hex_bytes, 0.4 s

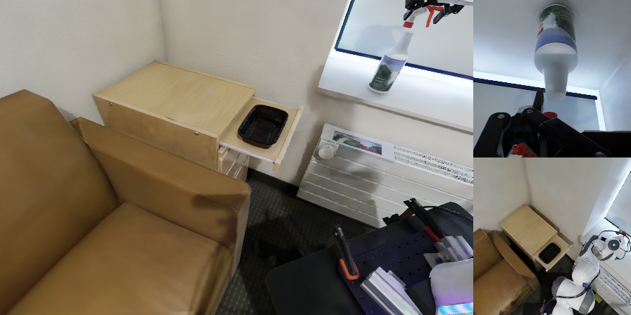R 603 172 836, 9 85 52, -98 0 18, 88. Camera 504, 5 71 71, 100 -6 0

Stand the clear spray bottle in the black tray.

7B47937F38347EC863000
